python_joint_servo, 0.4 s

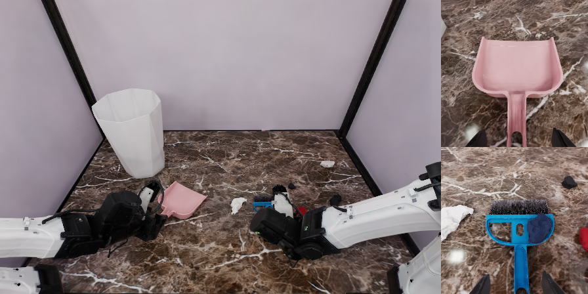R joints 71 92 40 -11 45 56, 226 -154 62, 77 3 -63, 2 -100 -2, 45. L joints -51 66 20 4 -18 -16, 227 200 76, 68 -35 -65, -46 -89 0, 56. Camera -158 -3 676, 76 1 -65, 1 -100 -1
right.servo_j([1.246, 1.613, 0.690, -0.193, 0.790, 0.980])
right.gripper.move(0.045)
left.servo_j([-0.884, 1.152, 0.342, 0.062, -0.322, -0.275])
left.gripper.move(0.056)

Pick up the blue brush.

right.servo_j([1.195, 1.780, 0.603, 0.110, 0.761, 0.906])
right.gripper.move(0.044)
left.servo_j([-0.884, 1.148, 0.344, 0.054, -0.319, -0.272])
